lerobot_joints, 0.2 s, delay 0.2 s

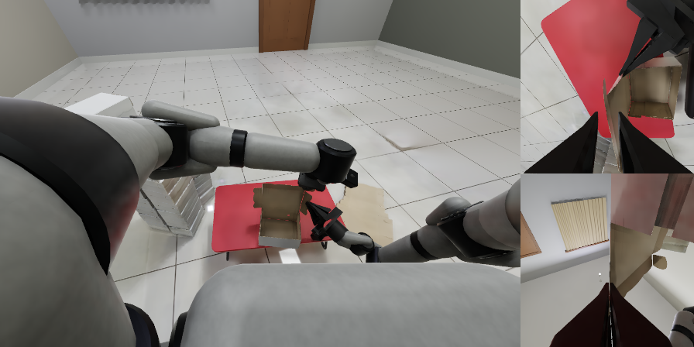R joints -37 32 -112 -55 -134 90 -25, 417 -108 134, 74 64 20, -66 75 5, 1. L joints -64 12 -81 -114 -19 80 -62, 426 -86 224, 27 -1 -96, -93 26 -27, 22. Torso joints 125. Base. Camera 63 60 641, 70 -1 -71, -1 -100 0
{"right_j1.pos": -36.8, "right_j2.pos": 32.3, "right_j3.pos": -112.2, "right_j4.pos": -54.6, "right_j5.pos": -134.3, "right_j6.pos": 89.6, "right_j7.pos": -24.6, "right_grip.pos": 1, "left_j1.pos": -64.4, "left_j2.pos": 11.9, "left_j3.pos": -81.2, "left_j4.pos": -114.0, "left_j5.pos": -19.0, "left_j6.pos": 79.7, "left_j7.pos": -62.5, "left_grip.pos": 24, "t1.pos": 125.3, "forward.pos": 0.0, "left.pos": 0.0, "turn_left.pos": 0.0}

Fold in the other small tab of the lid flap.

{"right_j1.pos": -36.8, "right_j2.pos": 32.3, "right_j3.pos": -112.2, "right_j4.pos": -54.6, "right_j5.pos": -134.3, "right_j6.pos": 89.6, "right_j7.pos": -24.6, "right_grip.pos": 1, "left_j1.pos": -62.4, "left_j2.pos": 8.7, "left_j3.pos": -80.0, "left_j4.pos": -112.1, "left_j5.pos": -18.9, "left_j6.pos": 84.7, "left_j7.pos": -61.6, "left_grip.pos": 24, "t1.pos": 125.3, "forward.pos": 0.0, "left.pos": 0.0, "turn_left.pos": 0.0}
